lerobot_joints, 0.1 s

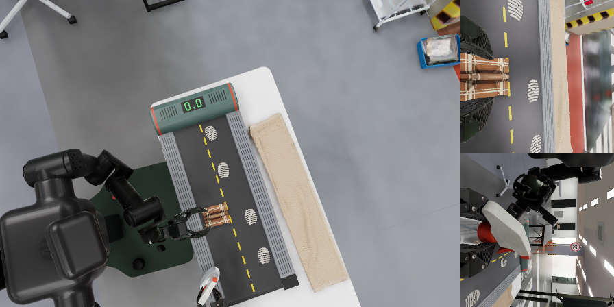R joints 90 -103 -42 -82 -89 -53 81, 336 -285 245, 0 99 -11, 100 0 0, 29. L joints -7 9 -53 -123 46 41 79, 390 -54 126, 81 0 -58, 0 -100 0, 59. Camera 490 21 1477, 4 12 -99, 97 -25 1
{"right_j1.pos": 90.4, "right_j2.pos": -102.7, "right_j3.pos": -41.9, "right_j4.pos": -82.2, "right_j5.pos": -89.1, "right_j6.pos": -52.6, "right_j7.pos": 81.0, "right_grip.pos": 31, "left_j1.pos": -6.9, "left_j2.pos": 9.1, "left_j3.pos": -53.1, "left_j4.pos": -122.7, "left_j5.pos": 46.4, "left_j6.pos": 40.6, "left_j7.pos": 79.1, "left_grip.pos": 62}

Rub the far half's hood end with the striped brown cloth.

{"right_j1.pos": 94.5, "right_j2.pos": -106.2, "right_j3.pos": -42.6, "right_j4.pos": -79.3, "right_j5.pos": -97.5, "right_j6.pos": -56.0, "right_j7.pos": 87.3, "right_grip.pos": 72, "left_j1.pos": -6.4, "left_j2.pos": 8.6, "left_j3.pos": -52.7, "left_j4.pos": -122.3, "left_j5.pos": 46.2, "left_j6.pos": 41.1, "left_j7.pos": 78.9, "left_grip.pos": 63}
